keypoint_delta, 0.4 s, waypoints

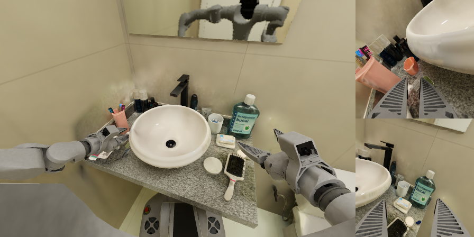R 275 366 343, -3 36 93, 94 -32 15, 118. L -271 538 544, 31 49 82, 64 52 -56, 31. Base. Camera 594, 0 63 78, 100 0 0

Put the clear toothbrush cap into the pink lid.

R500500500 L500489510477545465490536484 B500500500
